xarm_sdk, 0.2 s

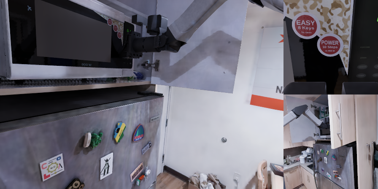R 695 -61 113, 100 2 0, 2 -100 1, 0. Camera 179 420 69, 62 -77 -17, -77 -63 6
arm.set_servo_cartesian([695.0, -61.3, 113.4, 58.4, -89.6, 122.6])
arm.set_gripper_position(0)

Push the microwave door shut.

arm.set_servo_cartesian([674.7, -58.5, 109.9, 170.9, -88.5, 9.3])
